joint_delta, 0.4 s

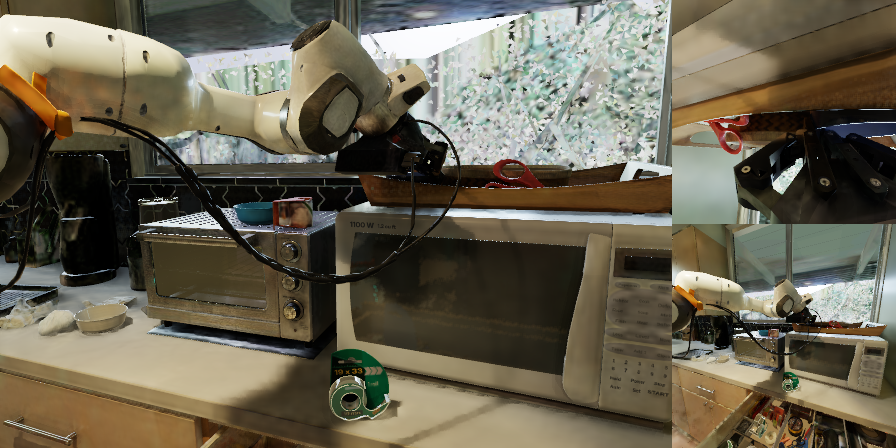R joints -24 37 0 -60 3 151 -4, 839 -370 359, 73 -30 -61, 38 92 0, 6. Camera 40 -600 412, 86 48 -16, 48 -88 -3

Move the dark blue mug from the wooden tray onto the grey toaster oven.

R503509496640495367509494
